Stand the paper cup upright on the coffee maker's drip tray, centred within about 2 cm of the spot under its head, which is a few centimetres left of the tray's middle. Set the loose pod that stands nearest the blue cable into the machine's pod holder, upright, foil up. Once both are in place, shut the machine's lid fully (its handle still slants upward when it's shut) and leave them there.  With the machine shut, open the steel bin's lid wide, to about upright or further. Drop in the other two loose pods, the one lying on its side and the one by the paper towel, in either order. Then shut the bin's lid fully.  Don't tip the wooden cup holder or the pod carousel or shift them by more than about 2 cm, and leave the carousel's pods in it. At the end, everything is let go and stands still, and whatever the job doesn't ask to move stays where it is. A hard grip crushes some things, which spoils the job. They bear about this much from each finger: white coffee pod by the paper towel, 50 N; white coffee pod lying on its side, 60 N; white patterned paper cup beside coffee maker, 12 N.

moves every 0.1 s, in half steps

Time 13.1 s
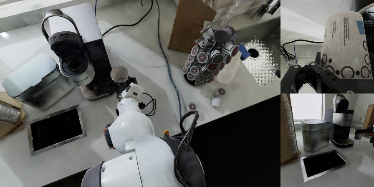C568 R472681348477547585403498475080e499578240

R419494452501482494500
R420498458501482494500
R423498463503482494500
R419496464503482494500
R421496465503484494500
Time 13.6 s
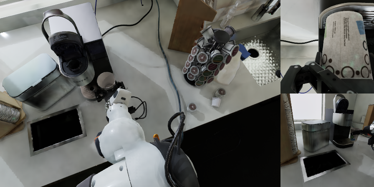C568 R454681339466548581407497463080e496577236

R428494469503484496500
R447494476503488496500
R457496481503492496500
R466496486505492493500
R468496488505494493500
